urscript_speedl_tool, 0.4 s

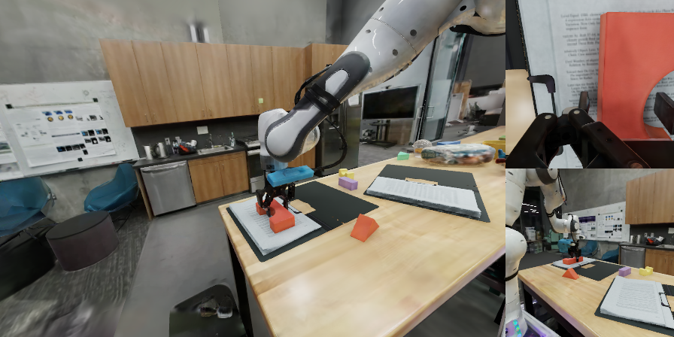R 54 337 538, 0 100 -2, -93 -1 -38, 63. Camera 369, -3 30 95, 100 10 0

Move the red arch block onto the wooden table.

speedl(in_tool([0.002, 0.002, 0.001, 0.00, 0.00, 0.00]), a=5)
rq_move(64)
